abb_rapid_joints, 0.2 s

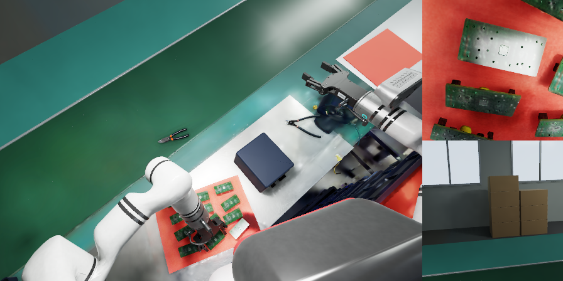R joints -10 122 -55 -105 -102 -60 119, 421 -332 239, 94 23 -25, 24 -97 -2, 64. L joints -40 -112 128 83 114 94 -261, 126 61 23, -42 -16 -89, 36 -93 0, 63. Camera 134 66 734, 36 -13 -92, -33 -94 0
T_ROB_R: MoveAbsJ [-10.3,122.0,-54.8,-105.0,-102.1,-59.6,119.0], vmax, fine, tool0;
T_ROB_R: g_MoveTo 64.2;
T_ROB_L: MoveAbsJ [-39.9,-111.9,128.1,83.5,113.8,94.0,-261.4], vmax, fine, tool0;
T_ROB_L: g_MoveTo 62.7;

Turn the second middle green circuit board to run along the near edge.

T_ROB_L: MoveAbsJ [-41.0,-110.9,126.5,86.3,112.2,96.3,-263.5], vmax, fine, tool0;
T_ROB_L: g_MoveTo 63.0;
